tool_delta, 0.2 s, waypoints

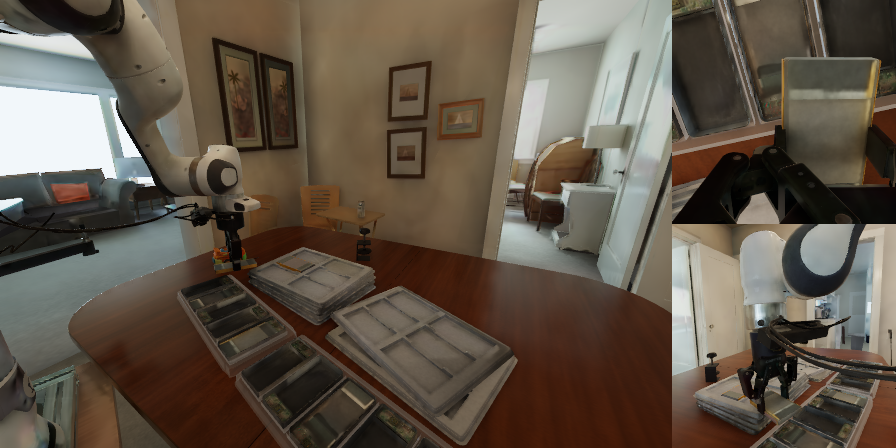R -312 349 752, -1 100 -6, -48 4 88, 61. Camera 438, 0 29 96, 100 2 0

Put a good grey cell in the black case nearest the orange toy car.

R564523509503494474483
